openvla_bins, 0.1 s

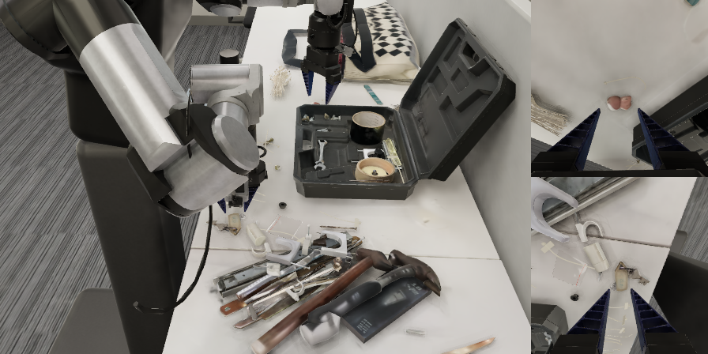R -62 64 1031, 2 82 57, -100 6 -6, 39. L 152 -229 1445, 2 82 57, 62 44 -65, 70. Camera 670, -1 -82 -57

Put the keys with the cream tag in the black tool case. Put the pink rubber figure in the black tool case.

128 131 130 128 128 128 93 127 131 130 128 128 128 171
